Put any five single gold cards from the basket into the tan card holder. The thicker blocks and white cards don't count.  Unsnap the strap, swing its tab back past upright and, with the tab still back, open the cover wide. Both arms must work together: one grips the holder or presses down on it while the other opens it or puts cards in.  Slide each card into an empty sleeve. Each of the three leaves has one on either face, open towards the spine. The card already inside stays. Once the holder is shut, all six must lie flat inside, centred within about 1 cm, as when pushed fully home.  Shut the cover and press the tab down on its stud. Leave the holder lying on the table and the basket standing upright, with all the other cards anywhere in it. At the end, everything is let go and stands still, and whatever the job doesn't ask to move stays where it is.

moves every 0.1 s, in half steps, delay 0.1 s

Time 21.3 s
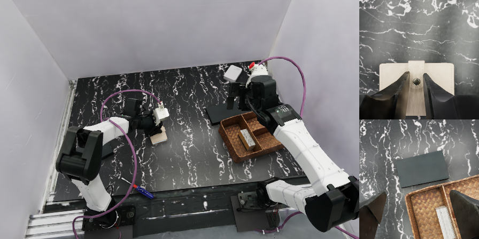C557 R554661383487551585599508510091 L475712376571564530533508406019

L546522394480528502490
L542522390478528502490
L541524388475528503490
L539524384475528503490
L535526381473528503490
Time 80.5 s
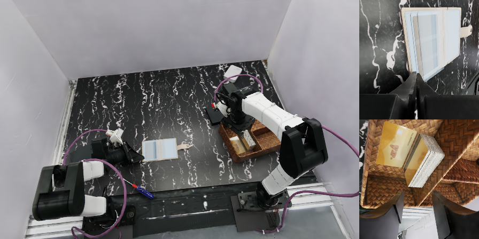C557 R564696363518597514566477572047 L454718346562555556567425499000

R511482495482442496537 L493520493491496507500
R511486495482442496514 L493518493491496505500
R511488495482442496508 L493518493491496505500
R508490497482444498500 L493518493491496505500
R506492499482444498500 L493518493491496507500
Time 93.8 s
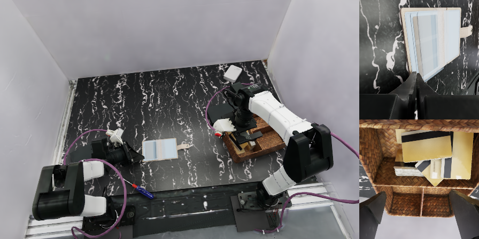C557 R564694361500600496461504592090 L454718346562555556567425498000

R493544509498482520500 L493520491491496505500
R491542509498482518500 L493520491491496505500
R491540507496484516500 L493520491491496505500
R493540505496486516500 L493520491491496505500
R496542504494488515500 L493520491491496505500
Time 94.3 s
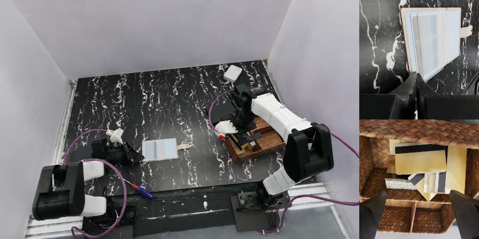C557 R563698363492600495453500589090 L454718346562555556567425498000

R496542502494488513500 L493520491491496505500
R496542500494488513500 L493520491491496507500
R496540500494488513500 L493520491491496505500
R498534498495490510500 L493520491491496505500
R500528498495494508500 L493520491491496505500
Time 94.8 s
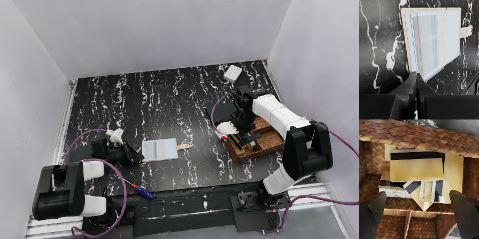C557 R562701364485599494449498586090 L454718346562555556567425498000

R500524496495496506500 L493520491491496505500
R503524494496498504500 L493518491491496505500
R503524492494498503500 L493520491491496505500
R503524492494498503500 L493520491491496505500
R503520492494498501500 L493520491491496505500
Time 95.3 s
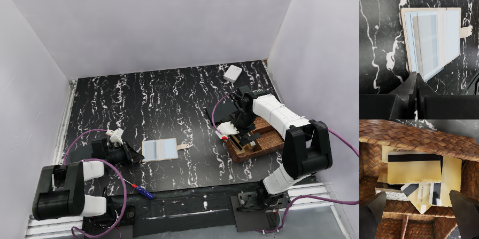C557 R562703364484598492447498585090 L454718346562555556567425498000

R502512496 L493520491491496505500
L493520491491496505500
L493520491491496505500
L493518491491496505500
L493520491491496505500
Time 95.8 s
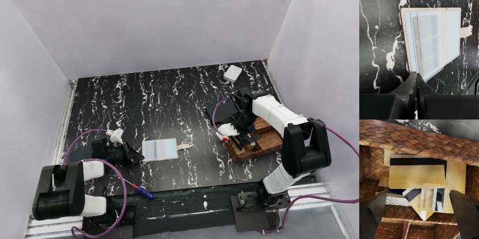C557 R562705363483598491446499584090 L454718346562554556567425498000

L493520491491496505500
R500510498 L493520491491496507500
R500518498 L493520491491496507500
R500522498 L493518491491496505500
R498516502 L493518491491496505500
R498514504 L493520491491496505500
R496514504 L493520491491496505500
R496518502 L493520491491496505500
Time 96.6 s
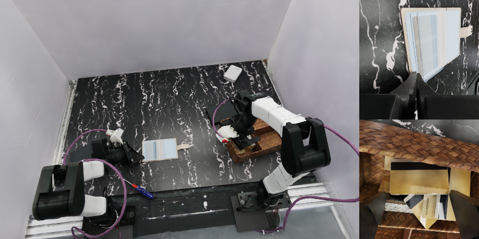C557 R562708363483598490446499584090 L454718346562555556567425498000

R496520502 L493520491491496505500
R498514504 L493518491491496505500
R498506504 L493520491491496505500
R498502504 L493520491491496505500
L493520491491496505500
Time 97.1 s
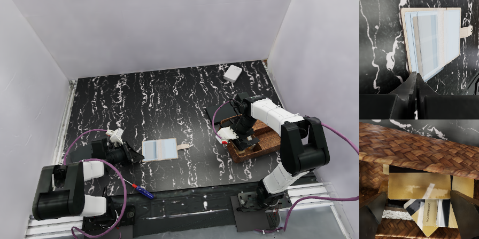C557 R562711363483598490446499584090 L454718346562554556567425498000

L493520491491496505500
L493518491491496505500
L493520491491496505500
L493518491491496505500
L493520491491496505500
L493520491491496505500
L493520491491496505500
L493520491491496505500
L493520491491496505500
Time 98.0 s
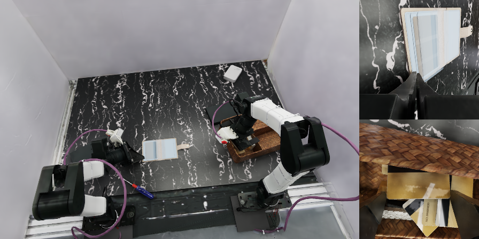C557 R562711363483598491447499585090 L454718346562554556567425498000

L493520491491496505500
R498506500 L493520491491496505500
R496510500 L493520491491496505500
R496512500 L493518491491496505500
R494514497 L493520491491496505500
R494514499 L493520491491496505500
R494512499 L493520491491496505500
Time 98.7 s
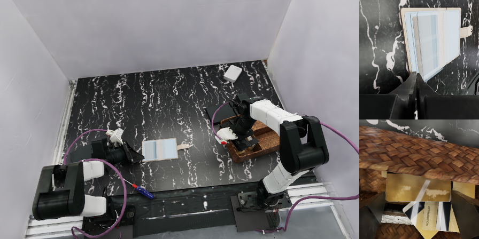C557 R562713363483598491447499585090 L454718346562554556567425498000

R498508500 L493520491491496505500
R500506498 L493520491491496505500
R502504498 L493520491491496505500
R502504498 L493520491491496505500
R502502498 L493518491491496505500
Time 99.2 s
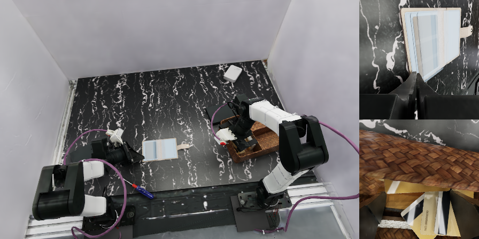C557 R561714363482598491447498585090 L454718346562554556567425498000

R502502498 L493520491491496505500
L493520491491496505500
R502502498 L493518491491496505500
R502502498 L493518491491496505500
R502502498 L493520491491496505500
L493520491491496505500
L493520491491496505500
L493520491491496505500
R504500498500502500489 L493518491491496505500
R504500500500502500489 L493520491491496505500
R504500498500500500491 L493518491491496505500
R504500498500500500494 L493520491491496505500
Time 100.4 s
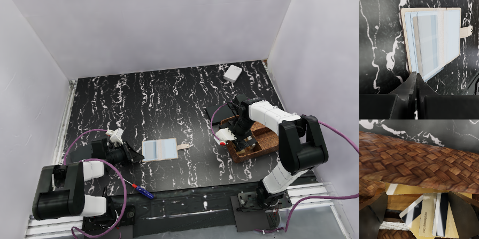C557 R561714363482598492447498585086 L454718346562554556567425498000

R502500498500500500494 L493520491491496505500
R502500498500500500494 L493518491491496505500
R502500498500500500504 L493520491491496505500
L493520491491496505500
L493518491491496505500
L493518491491496505500
L493518491491496505500
L493520491491496505500
L493520491491496505500
L493520491491496505500
L493520491491496505500
L493520491491496505500
L493520491491496507500
L493518491491496505500
L493520491491496505500
R498490498 L493520491491496505500
R496480498 L493520491491496505500
R494468497 L493520491491496505500
R494458497 L493520491491496505500
R492438501 L493520491491496505500
R487418511506500503500 L493520491491496505500
R484400518510500503500 L493520491491496505500
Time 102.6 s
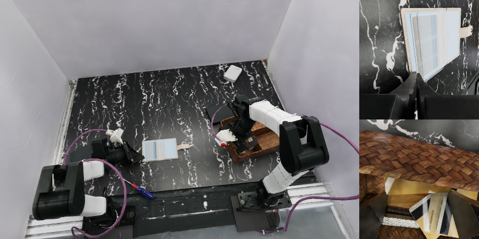C557 R562711360484598487447503585086 L454718346562554556567425498000

R482392518510500503500 L493520491491496505500
R483390512508500503500 L493520491491496505500
R483392506506500505500 L493518491491496505500
R485418504506500505500 L493520491491496505500
R486442502506500505500 L493518491491496505500
